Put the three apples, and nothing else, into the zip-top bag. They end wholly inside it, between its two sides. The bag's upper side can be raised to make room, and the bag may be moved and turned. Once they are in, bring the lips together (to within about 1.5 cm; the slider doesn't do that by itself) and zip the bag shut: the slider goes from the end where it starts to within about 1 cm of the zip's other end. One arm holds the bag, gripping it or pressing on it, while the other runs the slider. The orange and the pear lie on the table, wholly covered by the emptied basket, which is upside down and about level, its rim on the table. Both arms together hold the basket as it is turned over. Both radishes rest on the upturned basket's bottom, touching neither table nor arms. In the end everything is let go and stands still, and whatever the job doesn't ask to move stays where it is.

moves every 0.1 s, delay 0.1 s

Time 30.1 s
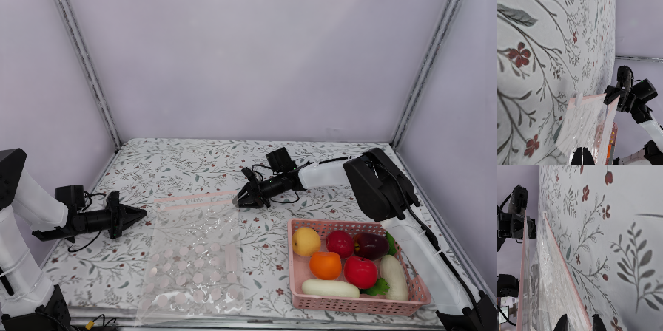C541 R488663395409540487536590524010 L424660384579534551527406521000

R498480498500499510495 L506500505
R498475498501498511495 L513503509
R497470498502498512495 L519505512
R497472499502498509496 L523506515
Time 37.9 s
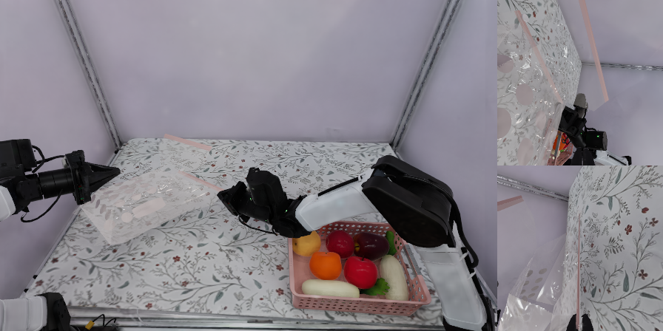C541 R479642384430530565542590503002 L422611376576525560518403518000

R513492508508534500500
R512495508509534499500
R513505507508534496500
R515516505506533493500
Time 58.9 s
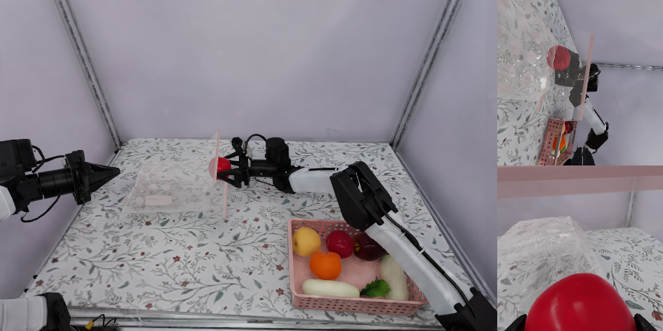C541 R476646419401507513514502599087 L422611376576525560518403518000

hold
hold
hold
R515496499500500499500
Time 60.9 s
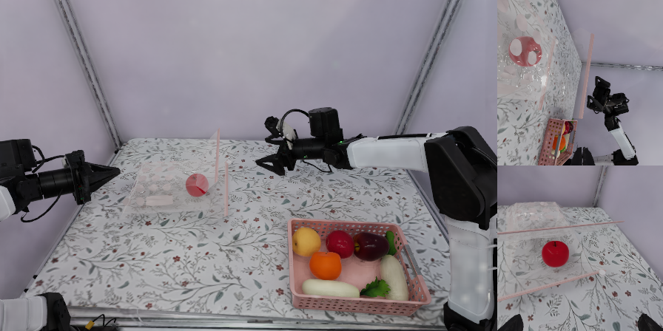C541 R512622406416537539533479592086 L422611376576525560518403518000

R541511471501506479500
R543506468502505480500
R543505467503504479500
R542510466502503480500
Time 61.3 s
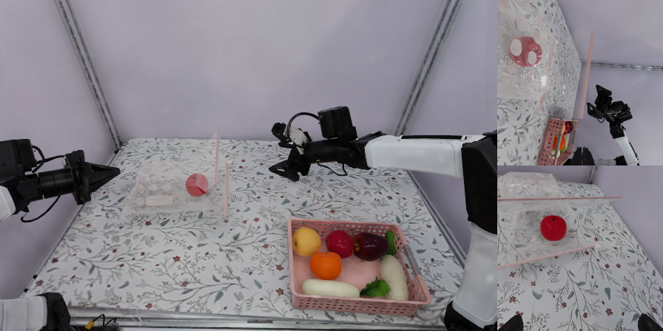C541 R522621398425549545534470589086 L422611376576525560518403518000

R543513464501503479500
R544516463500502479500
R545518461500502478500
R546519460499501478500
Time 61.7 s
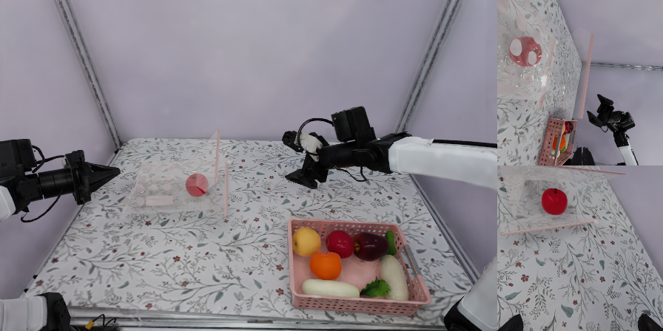C541 R532621390435559549531461587086 L422611376576525560518403518000

R546521459499500478500
R547523459499500477500
R536521468498499482500
R535522468497499482500
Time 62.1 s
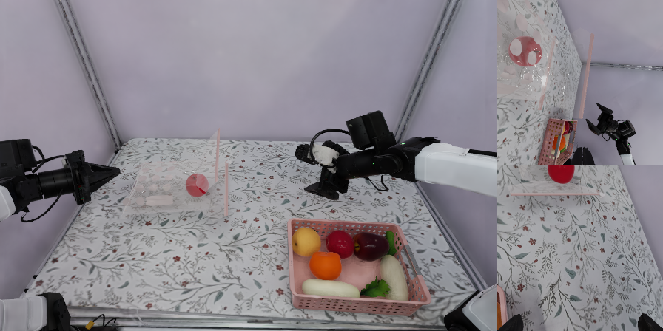C541 R543622381446567551525455585086 L422611376576525560518403518000

R536523467497498482500
R542527460496498480500
R534522466497498484500
R535521466497498483500
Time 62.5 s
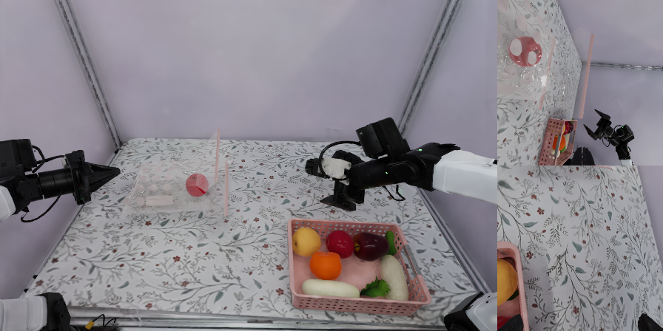C541 R551625374455573552519451585086 L422611376576525560518403518000

R536524466496497482500
R541529460495497479500
R543529456495496479500
R544529455495496478500
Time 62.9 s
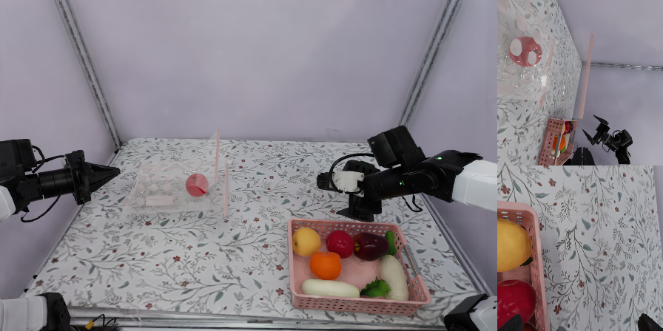C541 R559628367463577552512449585086 L422611376576525560518403518000

R542529457495496479500
R534527465494496482500
R531526468494496484500
R527525472493497485500
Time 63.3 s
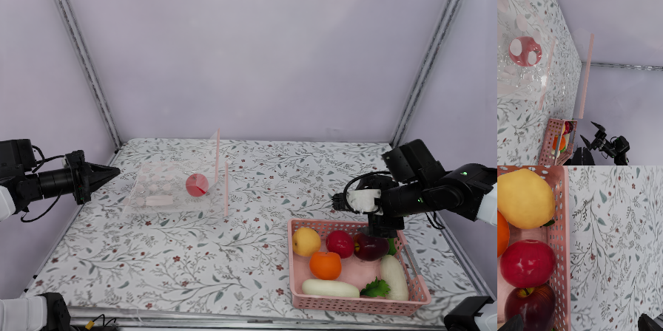C541 R567630359473581551503447585086 L422611376576525560518403518000

R526524472494497486500
R524522474494497487500
R521521476494497489500
R519520478494498490500
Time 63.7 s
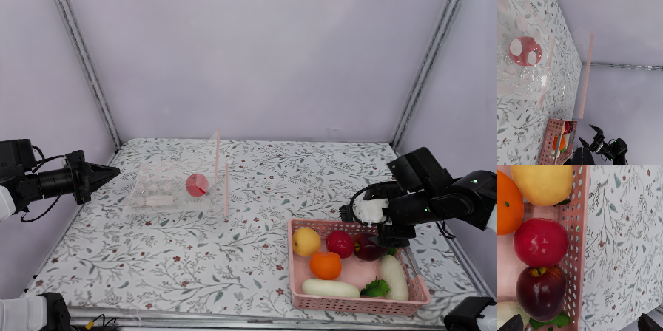C541 R572633354479583551498448585086 L422611376576525560518403518000

R517520480494498491500
R517519480494498491500
R516519480494498491500
R516518480494498491500
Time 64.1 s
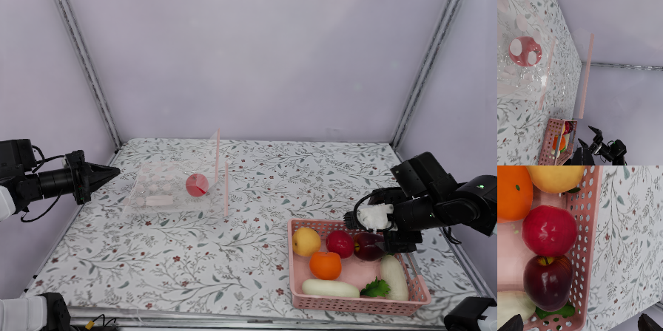C541 R575634352482584550495448585086 L422611376576525560518403518000

R514518483494498492500
R512517485494498493500
R510516487494498494500
R509516487494498495500
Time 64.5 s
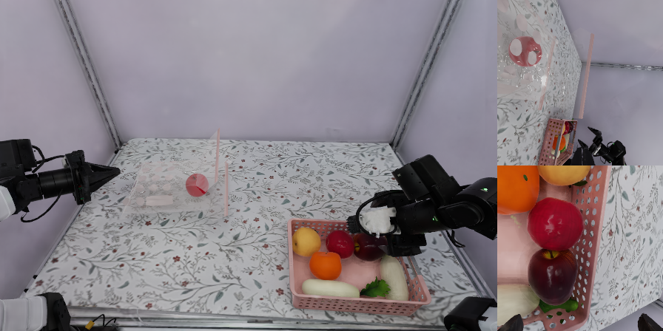C541 R576634351483585550493448585086 L422611376576525560518403518000

R509516487494499495500
R509516487494499495500
R508513489495499496500
R506507493497499497500
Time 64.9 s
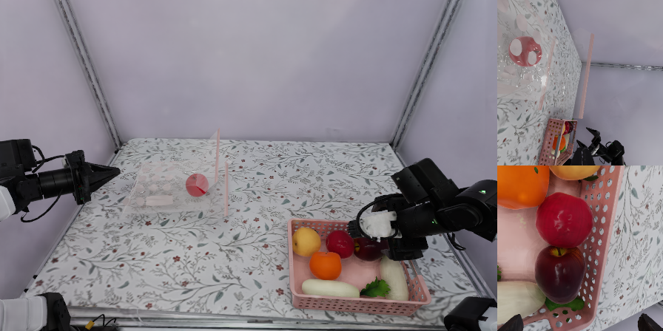C541 R577637349486587547491452587086 L422611376576525560518403518000

R503503497
hold
hold
hold
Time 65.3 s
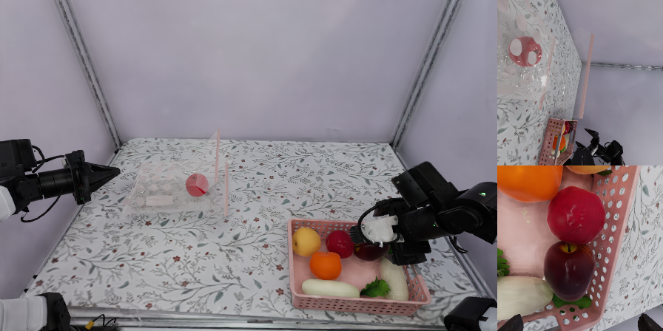C541 R578638348486588545489453588086 L422611376576525560518403518000

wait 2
R499506503498508501500
R498512505496516503500
R498520507494522503500
R497522508493525504500
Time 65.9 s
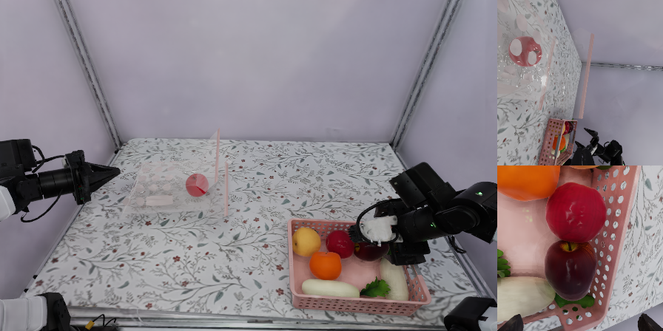C541 R578641348491590543497456590086 L422611376576525560518403518000

R497528510493519501500
R497530511493514500500
R497526510495508500500
R497523510496505499500
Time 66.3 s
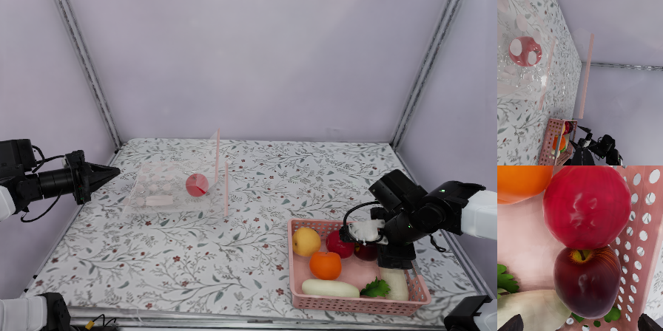C541 R578652349500595532508468594086 L422611376576525560518403518000

R496518509498503500500
R496516509498503500500
R497514508498503500500
R498512507498503500500
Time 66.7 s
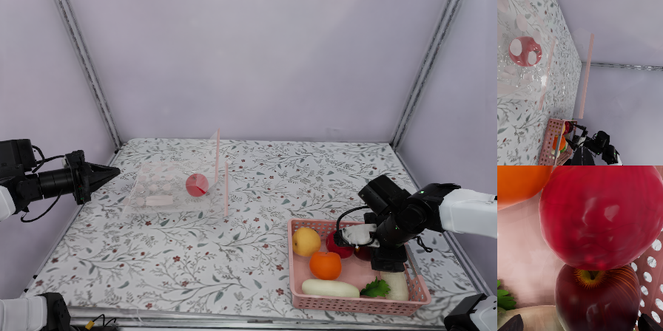C541 R578657351502595530508469595086 L422611376576525560518403518000

R499510503498502500500
R500511500497502500500
R501511499496502500500
R501513498496502500500
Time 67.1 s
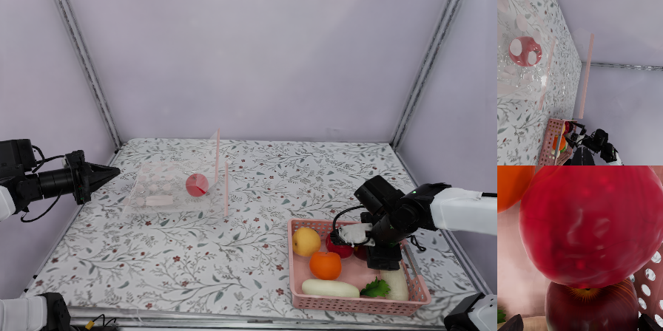C541 R577658352502595531508469595086 L422611376576525560518403518000

R502514497495502499500
R501510497496502500500
R500507498497501501500
R500504498
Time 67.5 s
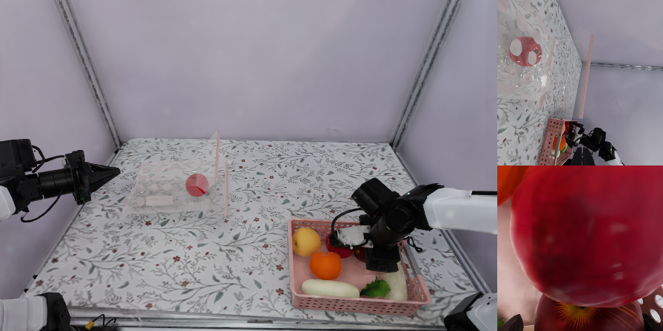C541 R578661352504596528508472596086 L422611376576525560518403518000

R499503499
R499503499
R498502500
R499502500
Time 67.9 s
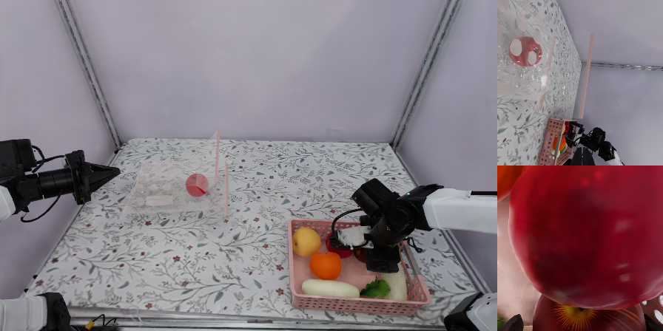C541 R578661352504596527509472596086 L422611376576525560518403518000

R499501500
hold
hold
hold
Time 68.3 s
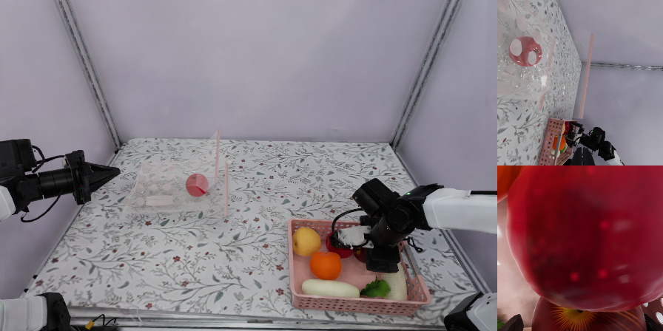C541 R578661351503596527509473596086 L422611376576525560518403518000

R499500500500501500495
R499500500500501500495
R500500500500501500490
R500500499500500499490
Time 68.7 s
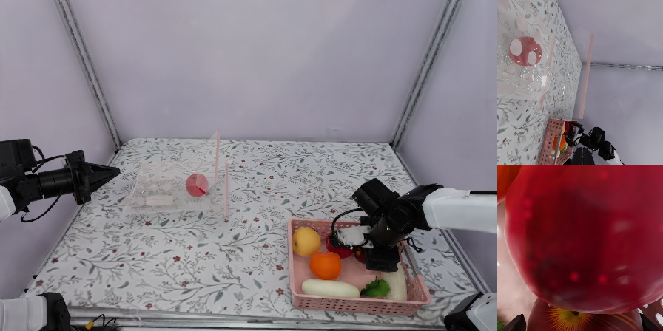C541 R578662352503596527510473596080 L422611376576525560518403518000

R500500500500500500490
R500500499500500499490
R500500500500500500490
R500500499500500500490
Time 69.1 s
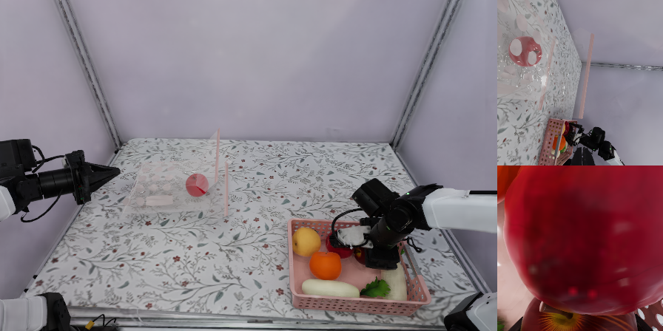C541 R578662352503596527510473596072 L422611376576525560518403518000

R501500500500500500490
R500500500500500500495
R500500500500500500495
R498480499504500502495
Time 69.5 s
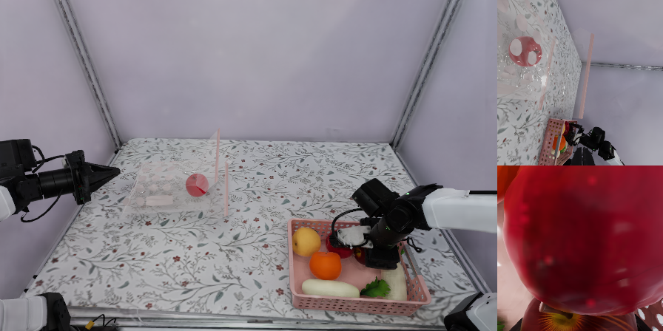C541 R578662352503596527510473596071 L422611376576525560518403518000

R497460498509500505505
R495441498513500508500
R493429500516500509500
R493428501516500509500
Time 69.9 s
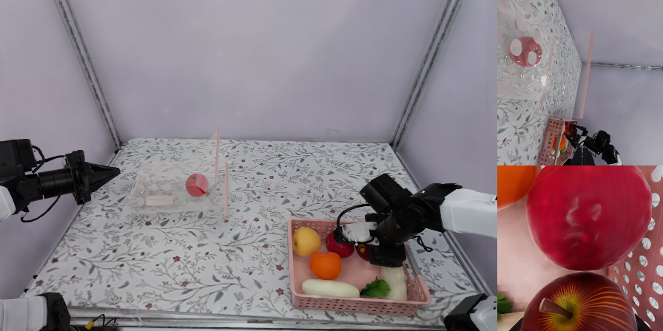C541 R576646351495592539513462592072 L422611376576525560518403518000

R495432499514500507500
R491445502510499509500
R485454507508498512500
R474470517503496516500
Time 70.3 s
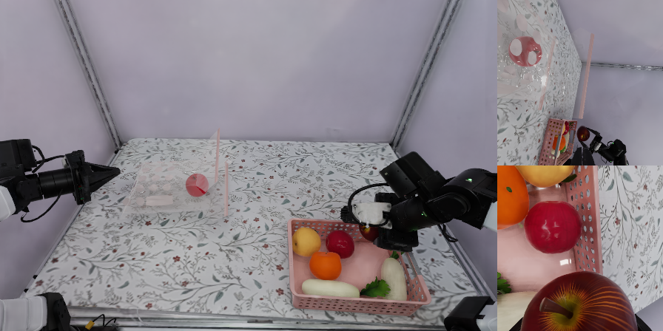C541 R574632352488587548515454588072 L422611376576525560518403518000

R464482523499493520500
R468487522499494518500
R462486527500492521500
R456481529502490524500
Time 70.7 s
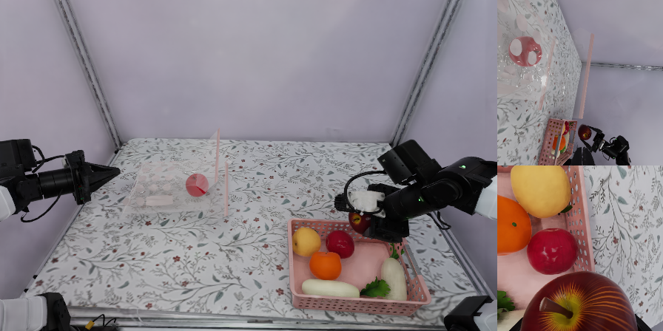C541 R566633355473588539519465592072 L422611376576525560518403518000

R461479528503491521500
R457480531503490522500
R455479532503489524500
R461478529505490521500
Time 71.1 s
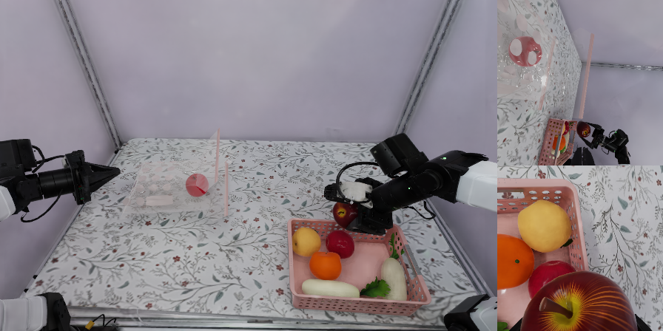C541 R558633360459585533519473594072 L422611376576525560518403518000

R459478531504490523500
R456476531504489525500
R462475529505491522500
R459477531504491524500
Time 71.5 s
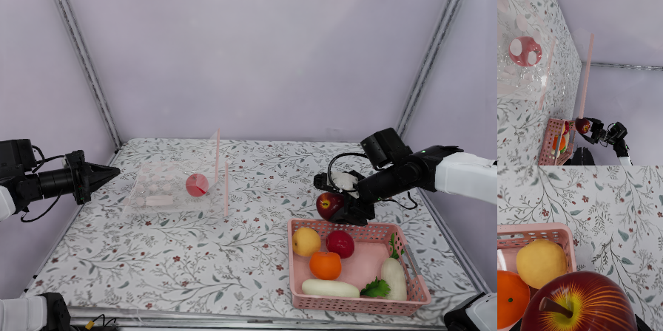C541 R549634367443578526517480596072 L422611376576525560518403518000

R457476530503490525500
R462475528504492523500
R460477531503492524500
R458477530503491525500
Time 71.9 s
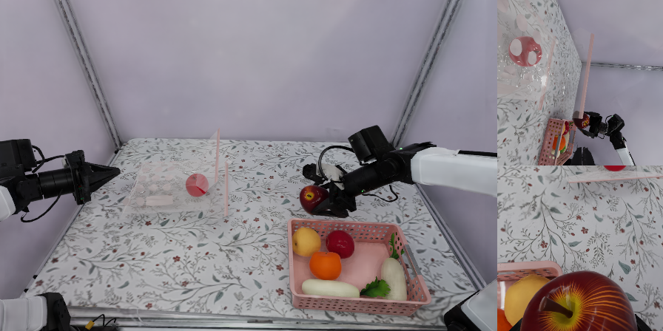C541 R538635373429567519514488598072 L422611376576525560518403518000

R461476530504492523500
R459478531503491524500
R458478530503491525500
R459476529503491524500
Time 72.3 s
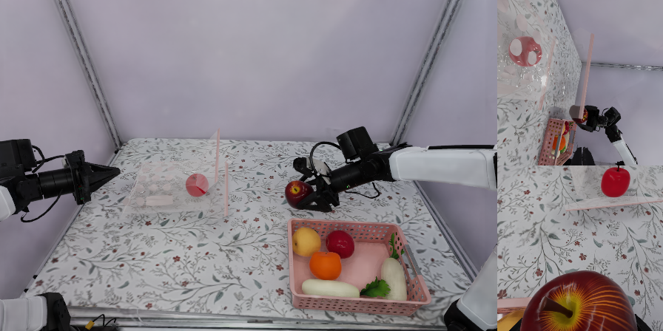C541 R530636380419557513512494599072 L422611376576525560518403518000

R458478529503491524500
R457478529503491524500
R458477528504491524500
R456478527503490524500
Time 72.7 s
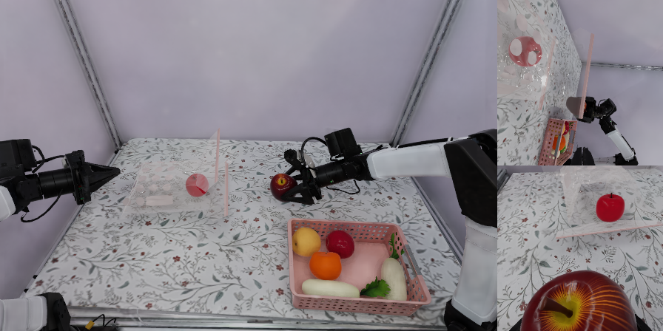C541 R519639390409541507508501600072 L422611376576525560518403518000

R454479524503489525500
R457477523503490524500
R455478520504490523500
R454478517504491521500
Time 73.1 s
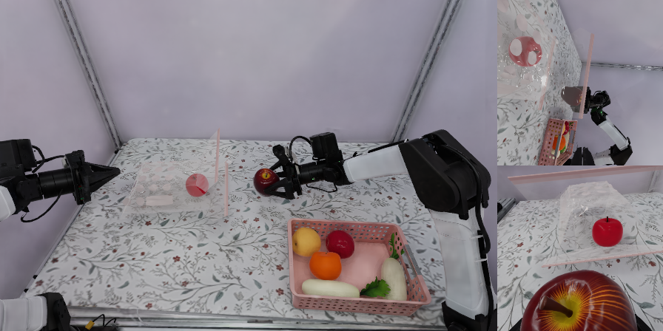C541 R509641396404527502503506600072 L422611376576525560518403518000

R460474514505492518500
R458476507506493515500
R457478502506495512500
R465478500507497509500
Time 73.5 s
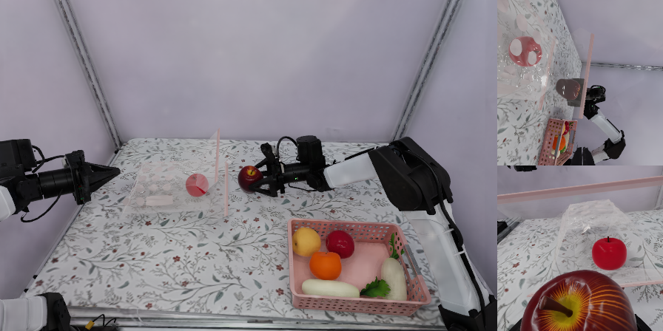C541 R495641400401514496497507600072 L422611376576525560518403518000

R464483498506498507500
R467486500506500506500
R468486505506501506500
R472492505506501505500
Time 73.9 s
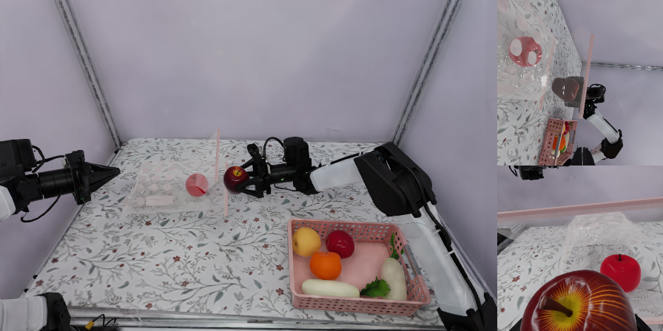C541 R487641398401512493494507600072 L422611376576525560518403518000

R477494504505501505500
R482494505506502505500
R487491505506502505500
R488489505506502505500
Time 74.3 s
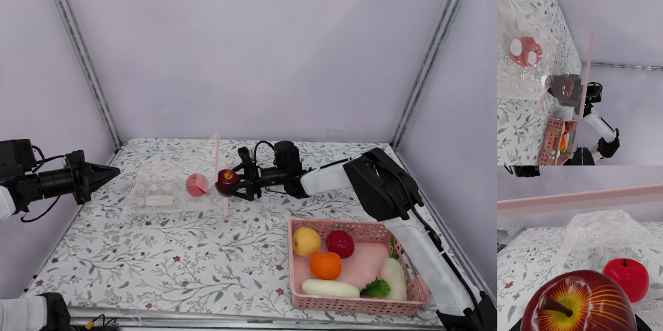C541 R482644398401511493494508599072 L422611376576525560518403518000

R488488505507501505500
R487489504507501505500
R487492503507501505500
R487493502506501505500
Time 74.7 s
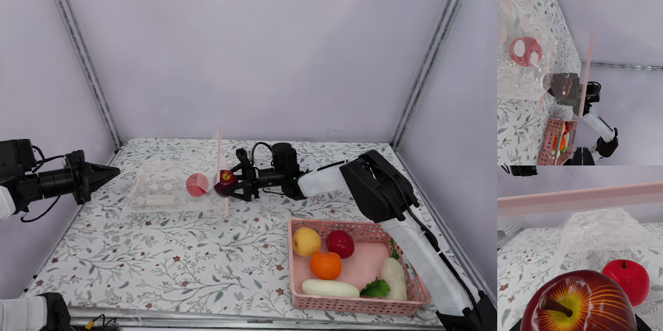C541 R480645398401510494494507600072 L422611376576525560518403518000

R489491502506501505500
R491488503506501505500
R493485503506501505500
R494483504507501505500
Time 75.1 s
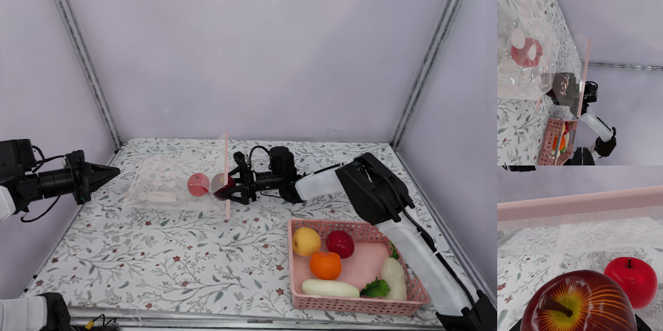C541 R479647398401510494494508600072 L422611376576525560518403518000

R494483504507501505500
R494484504507501504500
R495486503506500504500
R496491501504500502500
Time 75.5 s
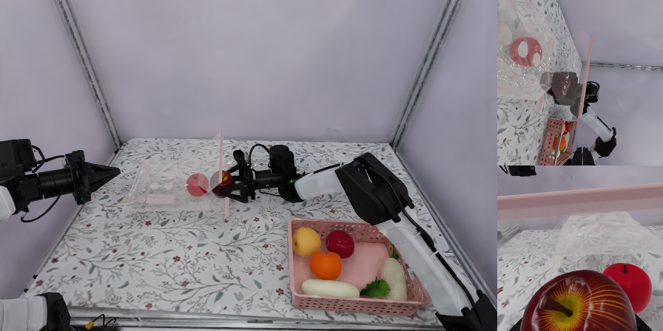C541 R478644399400507494495504600072 L422611376576525560518403518000

R498496500
hold
hold
hold
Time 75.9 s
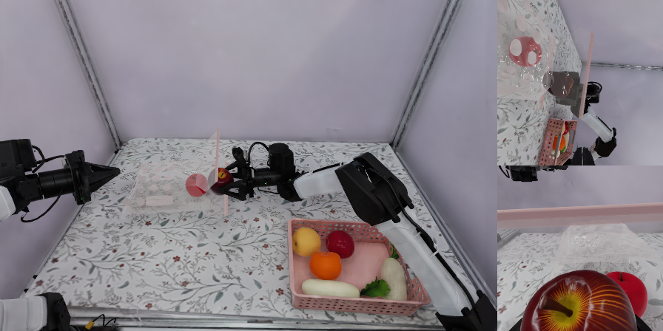C541 R477643399400506495495502600072 L422611376576525560518403518000

hold
hold
R501501500500500500515
R501501500500500500515
R501501500499500500512
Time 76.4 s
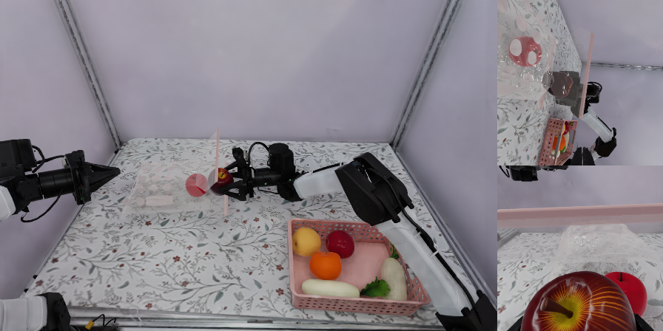C541 R477643399400506495495502600085 L422611376576525560518403518000

hold
hold
hold
R515497501
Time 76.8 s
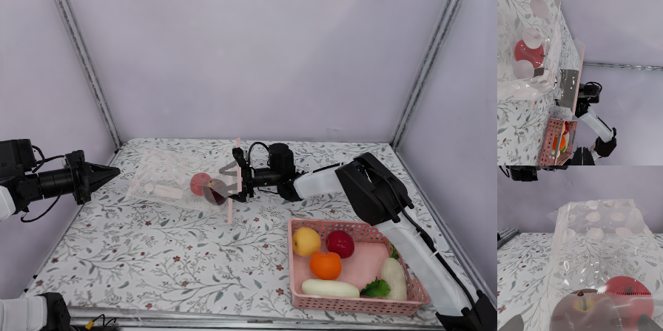C541 R477643399400506495495502600086 L422611376576525560518403518000

R529492501500500499500
R531491501
R538477502501500499500
R542459505504500501500
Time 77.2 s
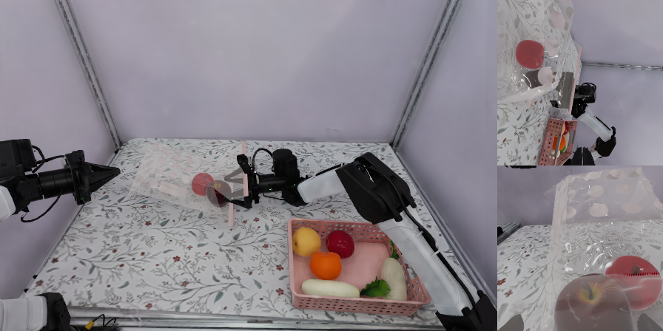C541 R484649399401510496496507600086 L422611376576525560518403518000

R535458501505498501500
R530461498501500500500
R526471495496502497500
R522481490487506493500
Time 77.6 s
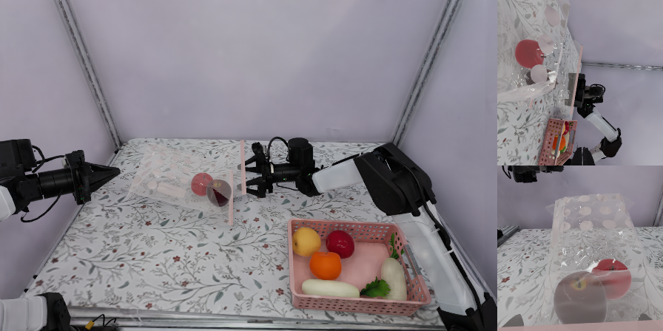C541 R493640400401510498498504600086 L422611376576525560518403518000

R517481491483510491500
R515480494481514491500
R513481495479516490500
R514486493477518489500
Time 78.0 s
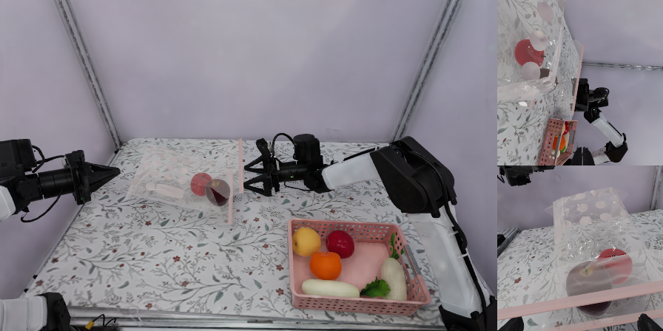C541 R498635399402519508512520597086 L422611376576525560518403518000

R515490492476518488500
R517494487475518488500
R518495485476518488500
R522498482476519488500
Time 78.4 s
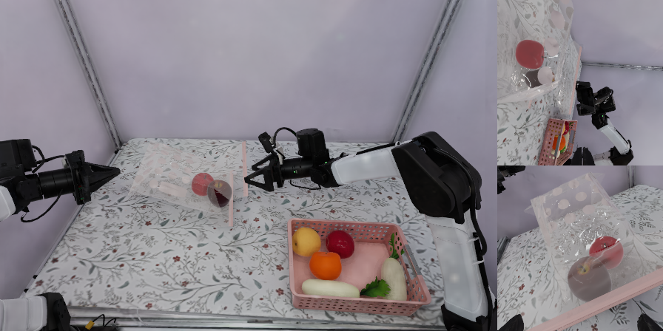C541 R501634396407533518530536588086 L422611376576525560518403518000

R524499481477520487500
R527500478478520487500
R529501477479520487500
R533502475479521486500
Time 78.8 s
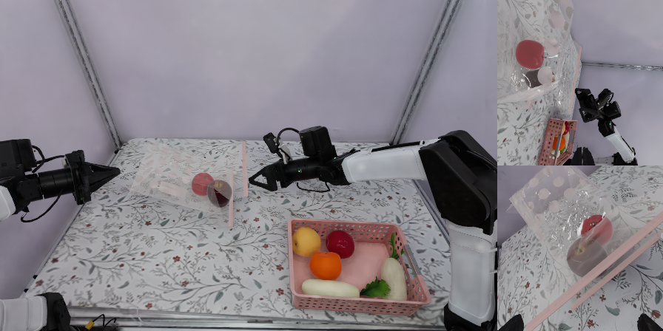C541 R507633392415545526547545576086 L422611376576525560518403518000

R536503473480521486500
R540504471480522485500
R543504468481522485500
R546505467482522484500
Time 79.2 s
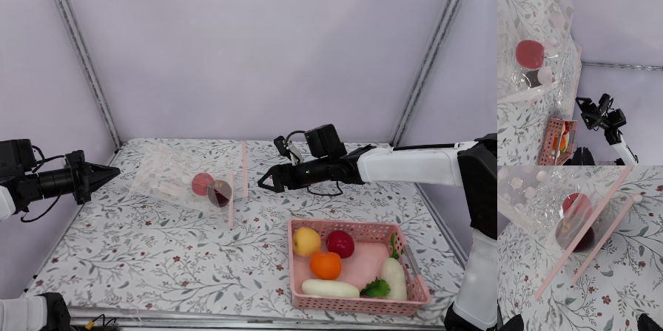C541 R516633385427560533566548558086 L422611376576525560518403518000

R548506465483522484500
R538507472486517487500
R539510471487517487500
R542511471488517487500
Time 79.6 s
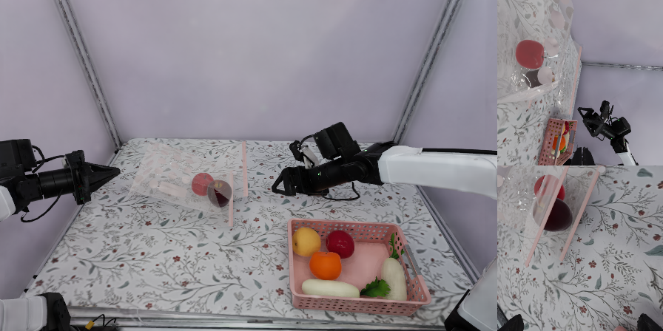C541 R525632378440571536579546540086 L422611376576525560518403518000

R539512472489515488500
R542509470490516487500
R543508470492516487500
R542510470492515487500
